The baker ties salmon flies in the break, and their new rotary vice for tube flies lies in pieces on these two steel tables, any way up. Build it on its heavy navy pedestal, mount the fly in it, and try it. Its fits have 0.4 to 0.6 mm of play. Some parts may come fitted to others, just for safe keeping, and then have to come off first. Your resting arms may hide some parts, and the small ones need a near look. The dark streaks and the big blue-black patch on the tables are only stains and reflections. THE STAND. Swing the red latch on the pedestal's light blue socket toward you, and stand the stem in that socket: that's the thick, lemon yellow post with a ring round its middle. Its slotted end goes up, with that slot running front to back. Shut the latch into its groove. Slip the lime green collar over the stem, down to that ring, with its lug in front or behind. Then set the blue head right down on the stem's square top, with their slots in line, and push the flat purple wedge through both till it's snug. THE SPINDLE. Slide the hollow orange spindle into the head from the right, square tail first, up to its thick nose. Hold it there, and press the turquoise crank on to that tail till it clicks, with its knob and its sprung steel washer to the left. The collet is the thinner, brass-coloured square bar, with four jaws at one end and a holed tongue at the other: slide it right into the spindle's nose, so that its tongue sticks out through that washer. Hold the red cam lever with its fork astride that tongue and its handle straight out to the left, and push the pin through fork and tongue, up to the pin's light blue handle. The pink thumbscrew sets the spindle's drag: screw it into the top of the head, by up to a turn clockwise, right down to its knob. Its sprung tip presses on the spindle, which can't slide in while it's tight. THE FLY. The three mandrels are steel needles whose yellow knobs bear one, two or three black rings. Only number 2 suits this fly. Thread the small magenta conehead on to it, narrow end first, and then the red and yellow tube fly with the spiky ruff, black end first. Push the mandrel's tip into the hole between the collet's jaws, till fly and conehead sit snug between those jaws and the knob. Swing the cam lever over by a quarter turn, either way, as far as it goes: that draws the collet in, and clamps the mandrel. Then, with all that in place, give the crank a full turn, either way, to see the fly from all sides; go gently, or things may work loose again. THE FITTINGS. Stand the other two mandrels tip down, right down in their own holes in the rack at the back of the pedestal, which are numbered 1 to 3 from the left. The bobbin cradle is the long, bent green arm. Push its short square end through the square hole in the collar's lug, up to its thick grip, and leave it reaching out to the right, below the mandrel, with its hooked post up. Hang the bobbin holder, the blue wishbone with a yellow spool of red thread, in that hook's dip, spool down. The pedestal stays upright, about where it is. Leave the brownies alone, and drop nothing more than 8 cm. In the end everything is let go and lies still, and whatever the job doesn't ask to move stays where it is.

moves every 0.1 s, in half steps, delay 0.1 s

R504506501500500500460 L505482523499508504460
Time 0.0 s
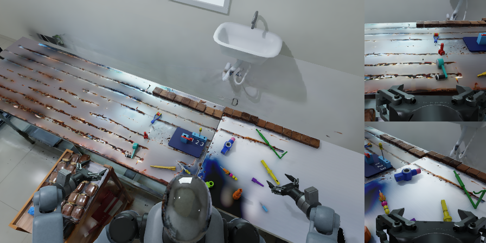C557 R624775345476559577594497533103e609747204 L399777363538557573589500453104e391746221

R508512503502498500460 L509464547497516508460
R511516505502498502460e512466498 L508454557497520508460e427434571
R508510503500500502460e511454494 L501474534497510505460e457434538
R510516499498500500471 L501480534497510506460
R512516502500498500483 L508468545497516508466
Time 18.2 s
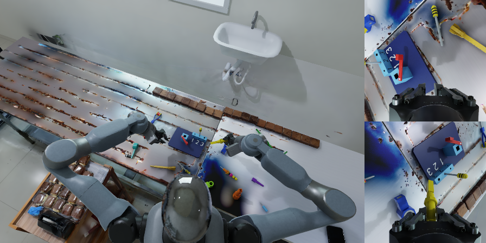C557 R560774398481582554454444569018e641712294 L484792401539591515422542453018e390693330

R459490522502484484490
R447490526501480476490
R452490519501484482490
R456490520502484484490
R447490526501478478490
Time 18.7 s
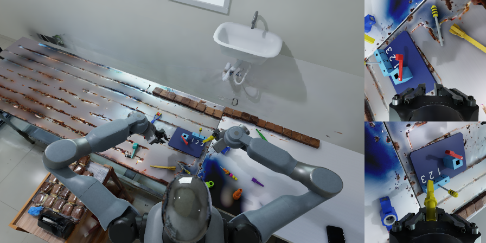C557 R548773403487584552435453560018e632703312 L484792401539591515422542453018e390693330

R454490520500482484490
R459490522501484482490
R447490526501480476490
R452490519502484484490
R457490522502486484490
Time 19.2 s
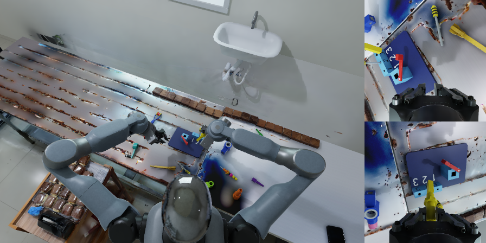C557 R535772407493586550418466547018e618695326 L484792401539591515422542453018e390693330

R445490526501480476490
R452490521501482482490
R459490524502484484490
R451492525499482478490
R452490519500484484490e433466527
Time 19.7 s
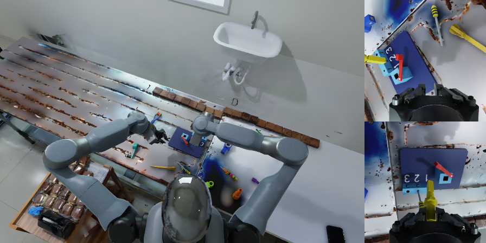C557 R523771412501587549408482534018e604689336 L484792401539591515422542453018e390693330

R464490519502488486490e444468516
R469492521502488486490
R464494515500486486490
R476494515500490488490
R482496513501494492490
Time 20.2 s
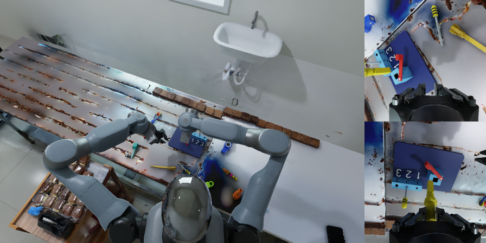C557 R513770415506587550403494522018e590684342 L484792401539591515422542453018e390693330

R487500510501496496490
R491506507501496496490e480488501
R490510503499496496490e480490503
R490504503
R493502505502498498490
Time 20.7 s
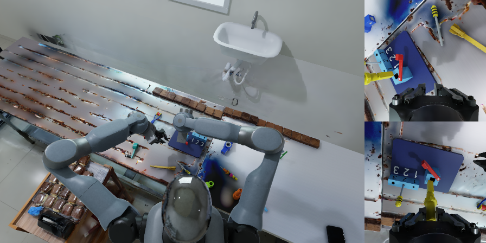C557 R510771416508586550402498519018e584683343 L484792401539591515422542453018e390693330

R492506503499496496490
R492508503
R492506503500498498490
R496504503
hold
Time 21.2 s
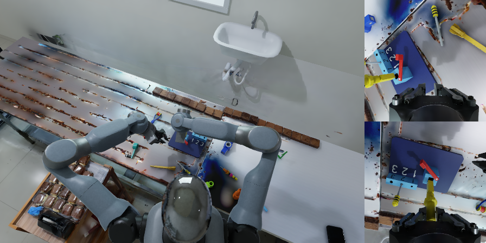C557 R508772417509586551401500517018e582683344 L484792401539591515422542453018e390693330

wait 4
R498506498
R496510499
R498510498
R500506498
R500506498
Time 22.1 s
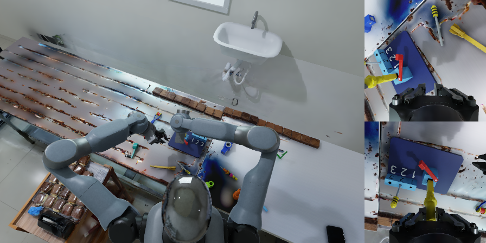C557 R508774417509586551401500516018e581684345 L484792401539591515422542453018e390693330

R500508498
R500508498
R500508498
R500508498
R500508498
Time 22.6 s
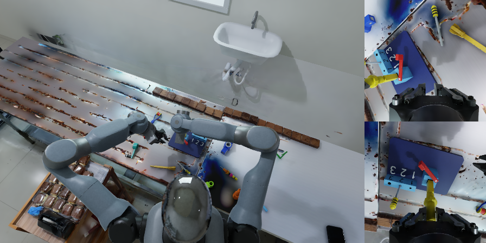C557 R508775417509586551401500516018e581684345 L484792401539591515422542453018e390693330

R500510498
R500510498
R501510496
R501510496
R499510496
R501510496
R501510496
R501510496
R501510496
R499510496
R499510496
R501510496
R501510496
R501510496
R501506494
R501504492502500500490
R501504492
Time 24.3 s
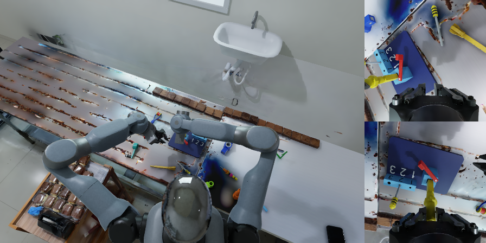C557 R508775418509585552401500517018e581684345 L484792401539591515422542453018e390693330

R499506494
R498502498
R498502500
R498502502
R500500502
R502500502
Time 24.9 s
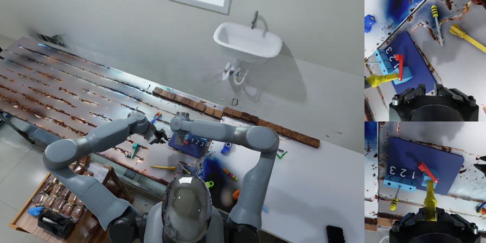C557 R508776417509585552401501517018e581684345 L484792401539591515422542453018e390693330

hold
R502500500
R504498497
R501498496
R499498496e505508503
R500502498e503510504
R500508500
R500506500
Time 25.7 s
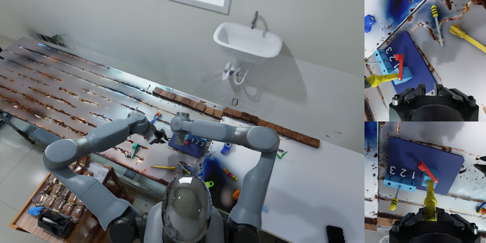C557 R508776417509585552401500516018e582685346 L484792401539591515422542453018e390693330

hold
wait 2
R500502500
R500504500
R500508500
R500510500
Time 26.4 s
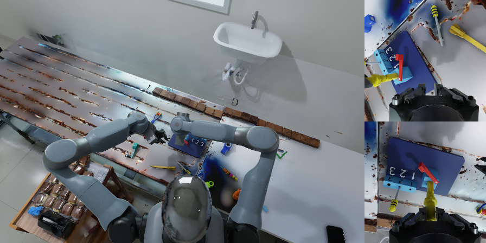C557 R508777417509585552401500517018e582686346 L484792401539591515422542453018e390693330

R500508498
R500508498
R500510500
R500510500
R500506498
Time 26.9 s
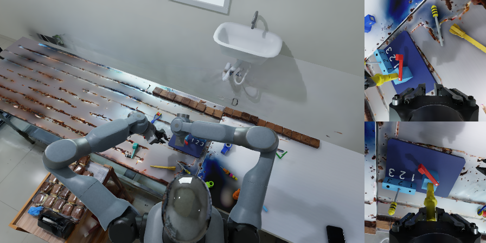C557 R508779417509585552401500517018e582687346 L484792401539591515422542453018e390693330

hold
hold
hold
R500512500
R500522500
R500520500
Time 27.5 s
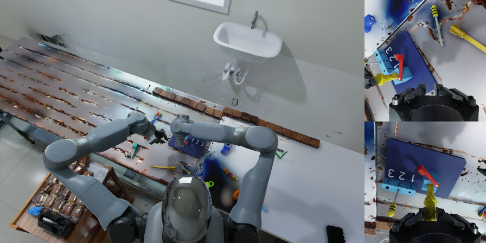C557 R508781417509585552401500517018e581687347 L484792401539591515422542453018e390693330

R500514500
R500514500
R500514500
R500512500e503518508
R500508500e505518507
